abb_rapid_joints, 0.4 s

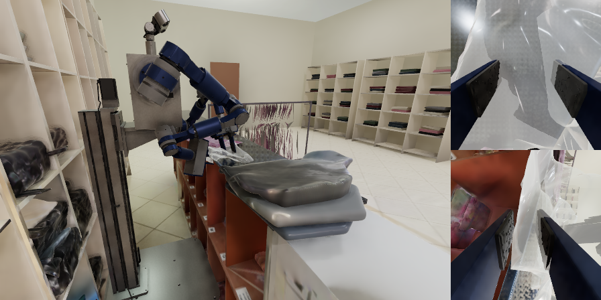R joints -34 116 -70 -126 -17 122 37, 213 -100 2, 65 65 -40, 28 28 92, 23. L joints -105 -126 156 -94 2 114 -6, 316 -74 23, 14 -29 -95, -90 -43 0, 56. Camera -55 -997 320, 34 90 -28, 94 -35 0
T_ROB_R: MoveAbsJ [-34.3,115.5,-69.9,-126.4,-17.4,121.8,37.1], vmax, fine, tool0;
T_ROB_R: g_MoveTo 22.9;
T_ROB_L: MoveAbsJ [-104.9,-125.7,156.5,-93.8,1.7,113.6,-5.8], vmax, fine, tool0;
T_ROB_L: g_MoveTo 56.3;

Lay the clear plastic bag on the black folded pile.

T_ROB_R: MoveAbsJ [-34.3,115.3,-69.9,-126.4,-17.4,121.6,37.1], vmax, fine, tool0;
T_ROB_R: g_MoveTo 0.0;
T_ROB_L: MoveAbsJ [-106.0,-129.7,153.2,-92.7,3.4,117.4,-2.7], vmax, fine, tool0;
T_ROB_L: g_MoveTo 55.8;
